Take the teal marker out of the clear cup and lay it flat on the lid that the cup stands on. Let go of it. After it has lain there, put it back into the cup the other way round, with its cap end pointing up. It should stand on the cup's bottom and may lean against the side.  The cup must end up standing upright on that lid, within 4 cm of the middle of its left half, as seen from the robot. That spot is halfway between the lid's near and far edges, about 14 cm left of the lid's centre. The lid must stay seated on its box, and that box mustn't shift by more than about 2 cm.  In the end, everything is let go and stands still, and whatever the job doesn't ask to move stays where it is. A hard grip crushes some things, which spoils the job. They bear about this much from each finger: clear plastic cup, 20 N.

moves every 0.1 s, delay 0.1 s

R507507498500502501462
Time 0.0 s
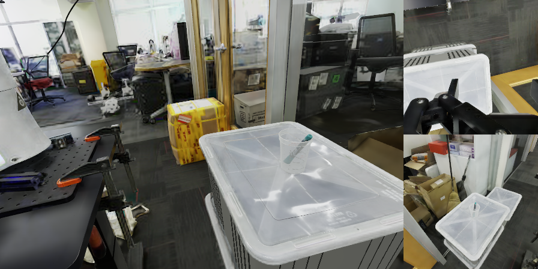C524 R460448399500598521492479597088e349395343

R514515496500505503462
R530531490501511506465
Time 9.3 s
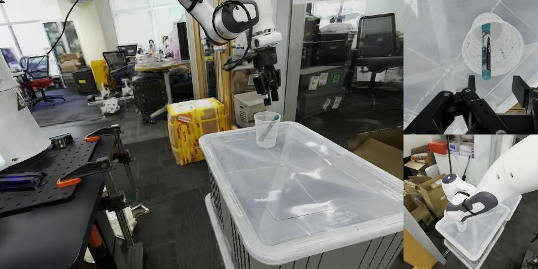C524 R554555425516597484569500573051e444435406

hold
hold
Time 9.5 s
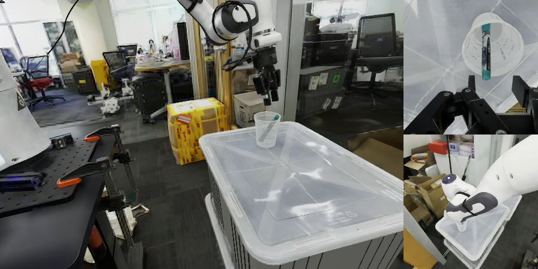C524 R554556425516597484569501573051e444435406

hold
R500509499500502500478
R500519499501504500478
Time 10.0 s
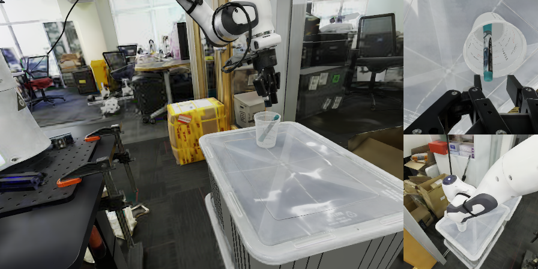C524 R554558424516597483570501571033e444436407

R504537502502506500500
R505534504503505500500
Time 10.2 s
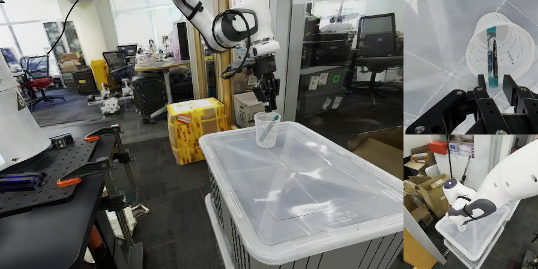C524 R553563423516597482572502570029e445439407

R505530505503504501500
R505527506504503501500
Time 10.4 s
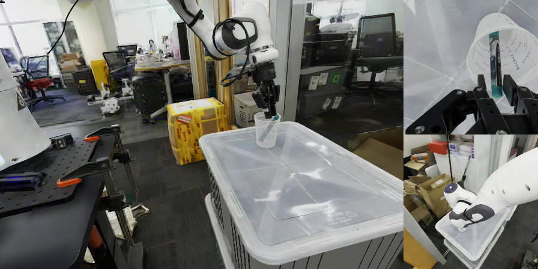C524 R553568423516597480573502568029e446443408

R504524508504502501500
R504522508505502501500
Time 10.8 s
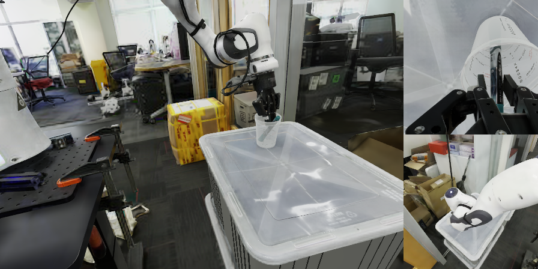C524 R554574423516597480573502568029e447448408

R503505507504502501500
R502503507504502501500
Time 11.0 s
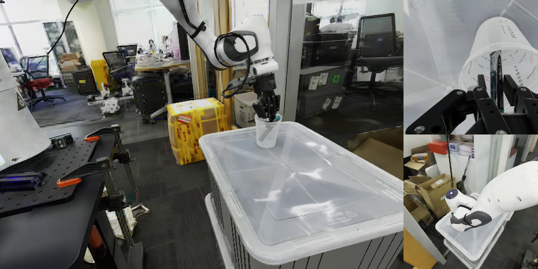C524 R554575423516597480574502568029e448449408

R501502507504502501500
R500502506504502502500
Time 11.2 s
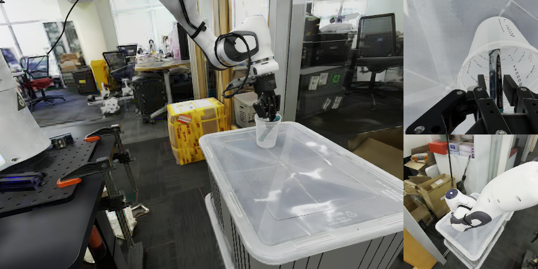C524 R554575423516597481574501568029e448449408

R500502504504501502500
R500502502
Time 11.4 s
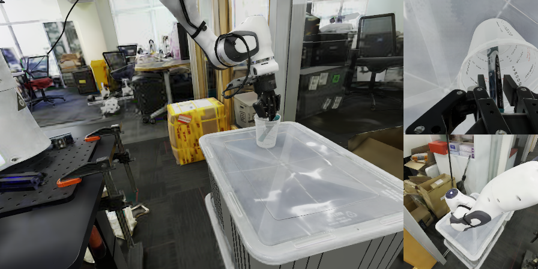C524 R554576424515597482574500567029e448449408

hold
hold
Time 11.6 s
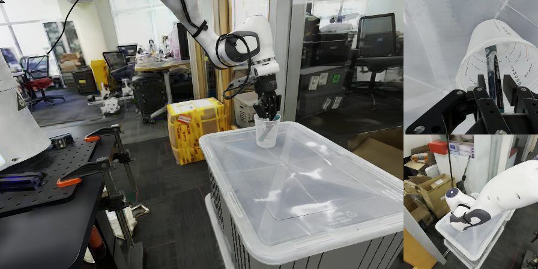C524 R555576424515598484575500566029e449450407

R498500501
R498500501
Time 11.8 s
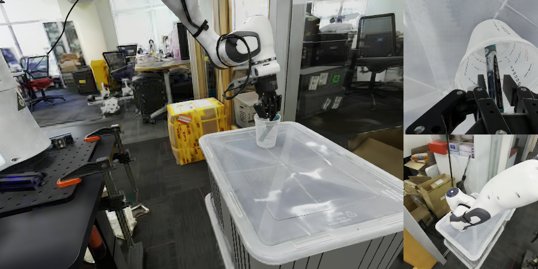C524 R555576424515598484575499566029e449450407

hold
hold
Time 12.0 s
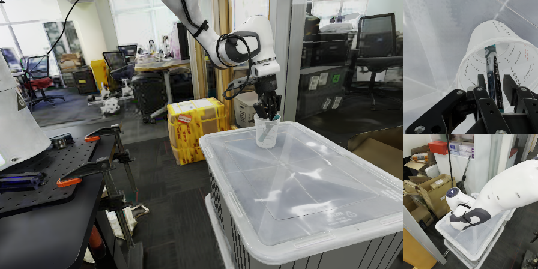C524 R555576425514598485575500567029e449450407

hold
hold
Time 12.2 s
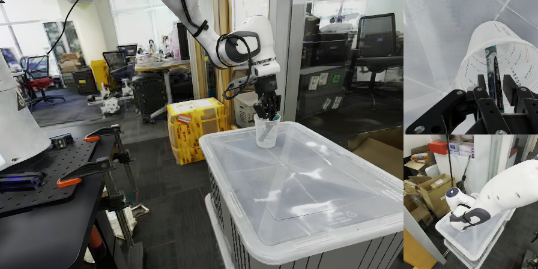C524 R554576425514598484574500567029e449450407

hold
hold
R500499500499500499471
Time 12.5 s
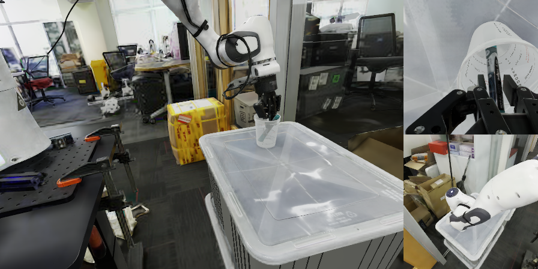C524 R554576425514598484574500567029e449450407

R500499500499500499471
R500498500499500499475
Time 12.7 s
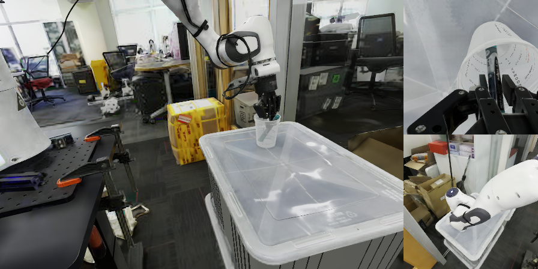C524 R554576425514598484574500567021e449450407

R500498499499500499484
R501498498499501499485
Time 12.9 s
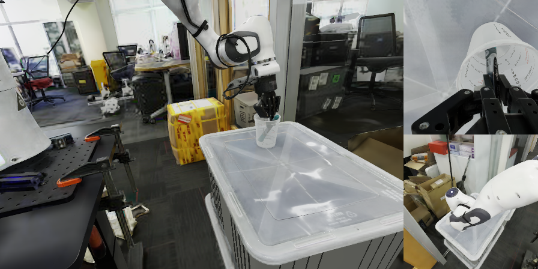C524 R554576425514598484574500567015e449450407

R501498498499501499485
R501487497
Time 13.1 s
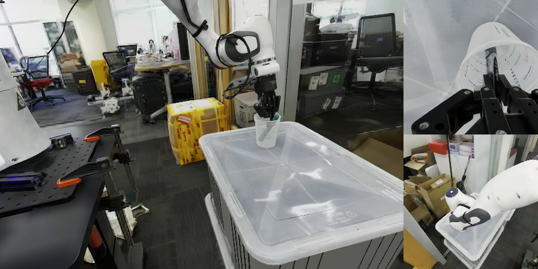C524 R554576425514598484574500567015e449450407

R500476498
R500456498
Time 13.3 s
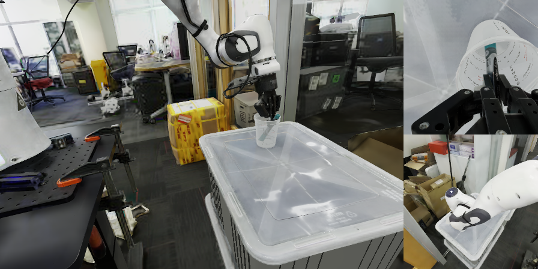C524 R555575425515597484574500567015e449449407

R498439498
R495426497
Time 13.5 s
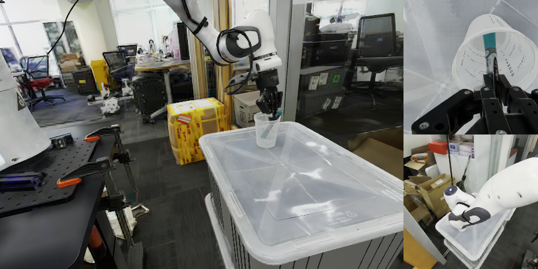C524 R557570425516597483574499567015e448447407

R492421494
R485426492502501504490
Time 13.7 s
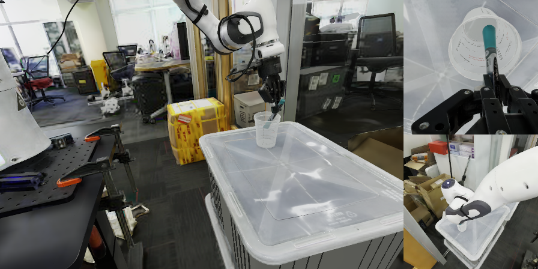C524 R559560425517597483575498567015e446442407

R480434490503501506490
R464459486511505512490
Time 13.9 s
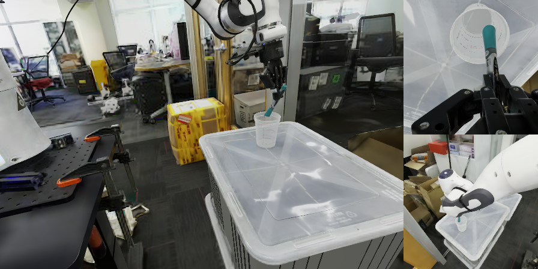C524 R559551425516597484575498566015e445437406

R451481482519509518490
R440499481527512522490
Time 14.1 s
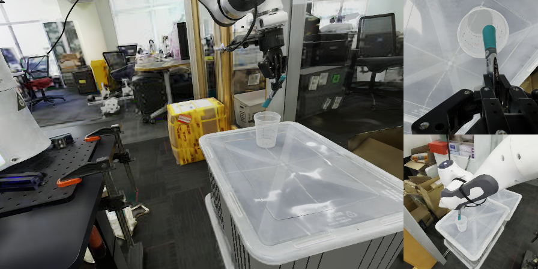C524 R556542424511599488578499563015e443430403

R436507481532514523490
R434507483535514521490
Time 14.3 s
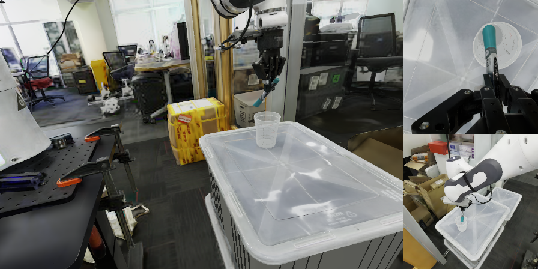C524 R548544421499600500582500557015e444425397

R433505486536514520490
R436508489534513517490
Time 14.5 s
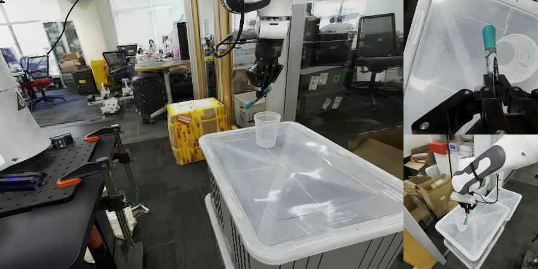C524 R543546418491599513586501552015e446422392

R440512491532513515490
R449523494528511511490
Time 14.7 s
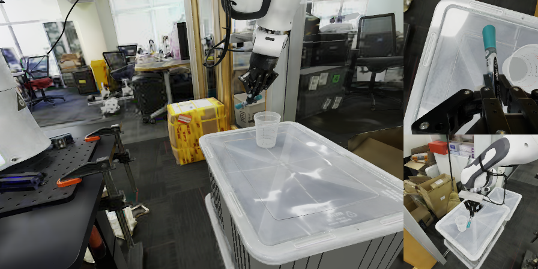C524 R532550415482592536590501543015e448419384

R457533496524509509490
R467546498519507507490
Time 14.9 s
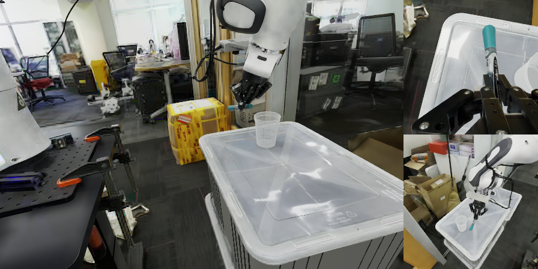C524 R526554413480584550593500538015e450419378

R476558499516506506490
R483566500514506505490
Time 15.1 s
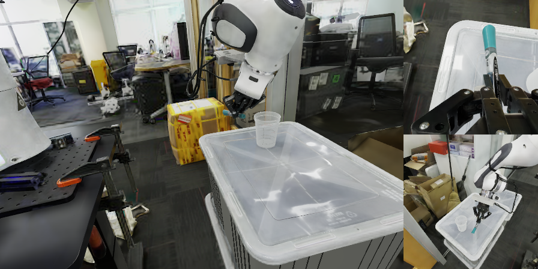C524 R521561412479579558594500534015e453422375

R487570500513505504490
R495560502511504503490
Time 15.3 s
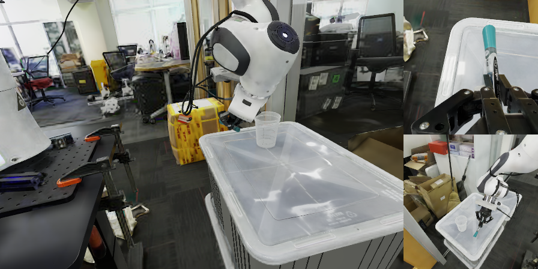C524 R517571411479574563595501531015e457428372

R500550503509503502490
R505535505507502501490
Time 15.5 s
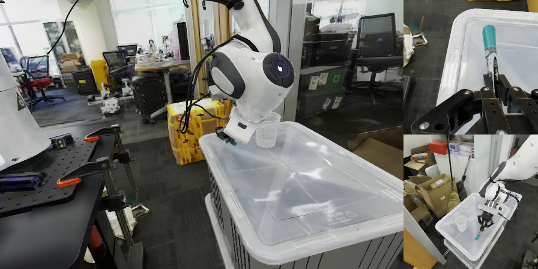C524 R514581411478571567596502529015e461435370

R507525506505502500490
R507518507504501499490
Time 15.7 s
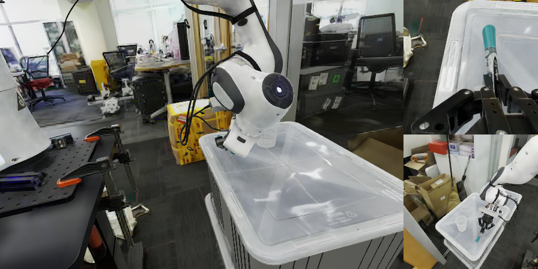C524 R514587410478569569596502528015e464441369

R506515506503501499490
R505509505
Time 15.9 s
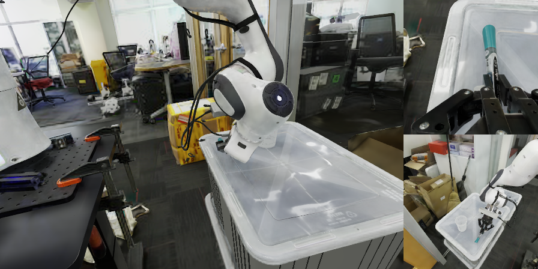C524 R515590411479569570596501528015e465444369

R505505504
R504501504
